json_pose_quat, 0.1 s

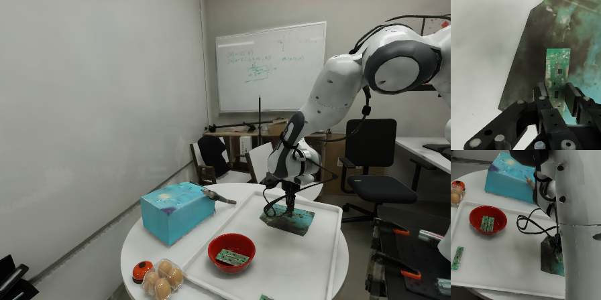R 512 -100 61, 1 -2 -100, 31 -95 2, 26. Camera 302 740 590, 50 -82 -27, -86 -51 -5
{"arm": {"position": [0.512, -0.100, 0.061], "rotation": [0.009, 0.987, 0.159, 0.006], "gripper": 0.026}}

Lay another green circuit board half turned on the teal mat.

{"arm": {"position": [0.522, -0.137, 0.055], "rotation": [-0.001, 0.999, 0.052, -0.001], "gripper": 0.000}}
